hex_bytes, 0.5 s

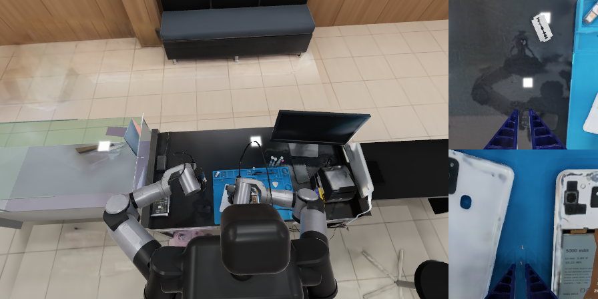R 72 1208 277, -1 99 14, 100 0 5, 12. L -162 1113 322, -1 98 17, 100 0 6, 13. Camera 1225, -1 89 45, 100 1 0

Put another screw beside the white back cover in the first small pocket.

7FA7F78168077FF7F9F3C800800800800800800DEB
